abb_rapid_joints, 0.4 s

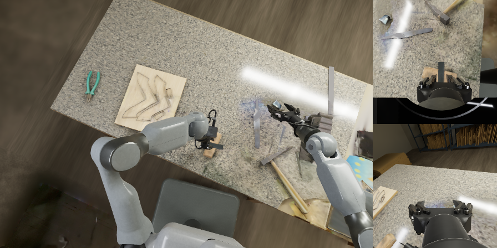R joints 59 34 -101 89 123 -26 -1, 678 -197 153, 61 47 -63, 39 -88 -27, 89. L joints 111 70 -64 -98 -84 22 35, 453 35 59, 2 -34 -94, -100 -3 0, 33. Camera 195 94 1372, 24 6 -97, 25 -97 0
T_ROB_R: MoveAbsJ [59.4,34.4,-101.2,89.0,122.9,-26.4,-1.3], vmax, fine, tool0;
T_ROB_R: g_MoveTo 89.4;
T_ROB_L: MoveAbsJ [111.4,70.5,-64.3,-98.5,-84.4,21.7,34.6], vmax, fine, tool0;
T_ROB_L: g_MoveTo 33.2;

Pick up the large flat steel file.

T_ROB_R: MoveAbsJ [60.0,52.5,-108.3,87.1,141.0,-27.2,15.7], vmax, fine, tool0;
T_ROB_L: g_MoveTo 33.9;
